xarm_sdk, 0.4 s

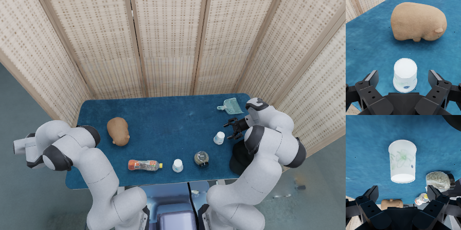R 501 -354 118, -8 74 -67, -99 -10 1, 85. L 437 635 121, 45 -62 -64, -81 -59 0, 85. Camera -111 25 1256, 55 -1 -84, 0 -100 1
right.set_servo_cartesian([501.2, -354.0, 117.7, 178.9, 48.3, -85.0])
right.set_gripper_position(848)
left.set_servo_cartesian([436.5, 634.6, 121.4, -180.0, -49.8, -54.1])
left.set_gripper_position(849)

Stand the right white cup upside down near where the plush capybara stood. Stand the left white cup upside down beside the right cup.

right.set_servo_cartesian([498.0, -350.0, 123.0, 179.9, 49.9, -84.3])
right.set_gripper_position(850)
left.set_servo_cartesian([436.3, 634.8, 121.4, -180.1, -49.9, -54.1])
